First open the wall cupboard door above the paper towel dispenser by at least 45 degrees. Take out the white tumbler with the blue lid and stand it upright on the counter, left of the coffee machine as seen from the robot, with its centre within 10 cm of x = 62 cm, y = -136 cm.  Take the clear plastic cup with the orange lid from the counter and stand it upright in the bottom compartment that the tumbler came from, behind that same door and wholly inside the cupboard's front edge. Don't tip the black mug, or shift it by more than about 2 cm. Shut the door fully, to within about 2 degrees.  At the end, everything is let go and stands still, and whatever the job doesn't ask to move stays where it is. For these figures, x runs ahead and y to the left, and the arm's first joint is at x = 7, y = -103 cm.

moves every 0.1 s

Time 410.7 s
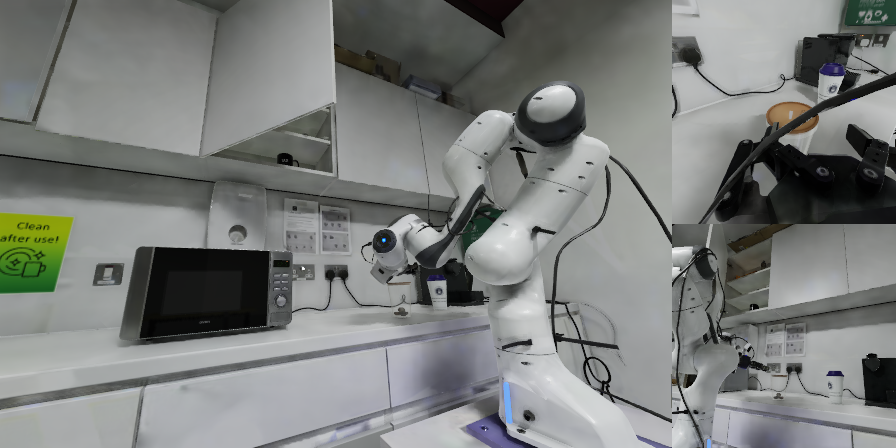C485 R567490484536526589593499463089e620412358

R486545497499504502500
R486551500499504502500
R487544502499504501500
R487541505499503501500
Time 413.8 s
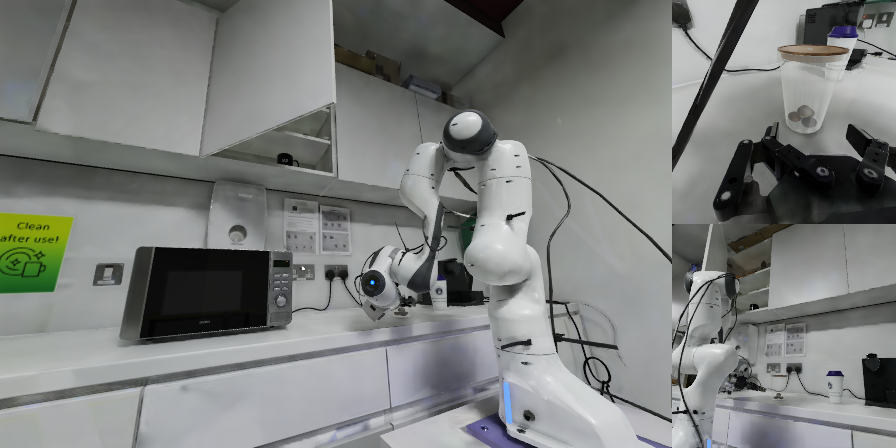C485 R560518485539526588591500459089e594404388

R502499499
R502500498
R502500498
R502501498
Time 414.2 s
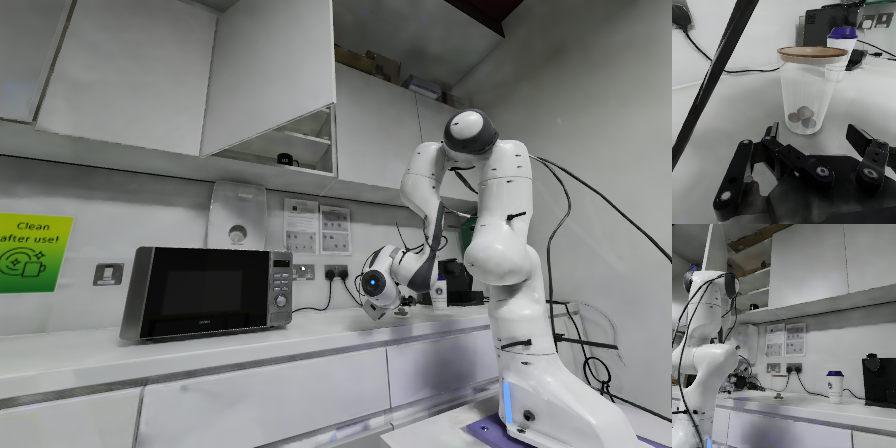C485 R560517484539525588591500459089e594404387

hold
hold
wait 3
R502503511
R505505522
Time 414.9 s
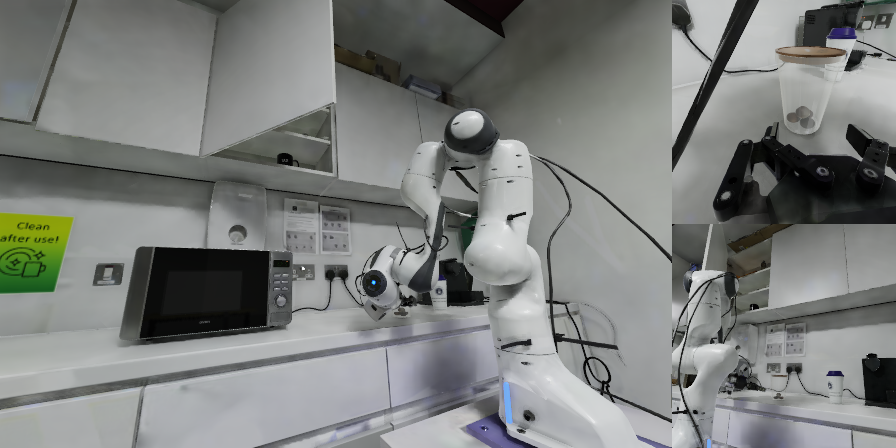C485 R561517485539525588591500459089e594404387

R508507531
R509510537
R508512537
R506512535
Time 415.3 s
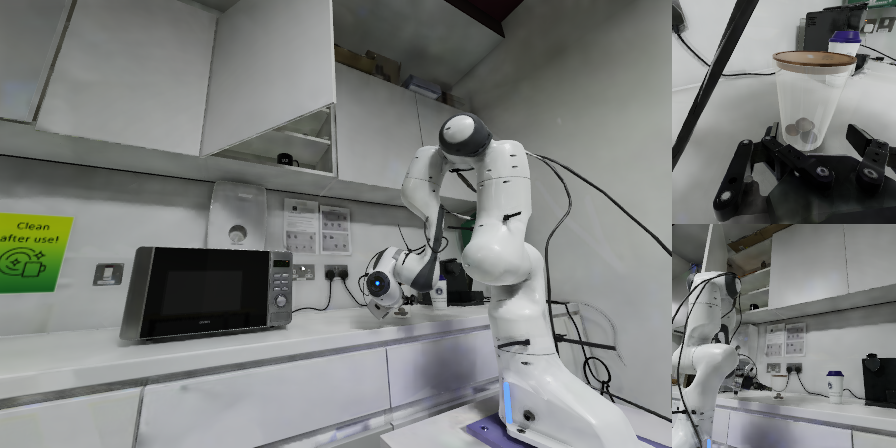C485 R565517492539524589591499460089e594404390

R502512525
R501511522
R501510521
R501510521
